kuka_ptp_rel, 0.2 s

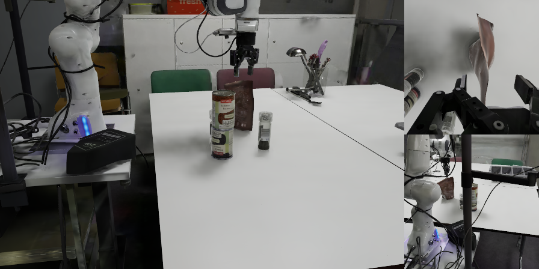R joints -8 16 16 -110 -4 125 70, 602 76 223, -2 0 -100, 87 50 -2, 71. Camera 246 -1190 465, 14 92 -36, 99 -15 -1

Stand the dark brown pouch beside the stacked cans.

PTP_REL {A1 0.51, A2 1.86, A3 -0.56, A4 -0.91, A5 -0.83, A6 2.74, A7 0.57}
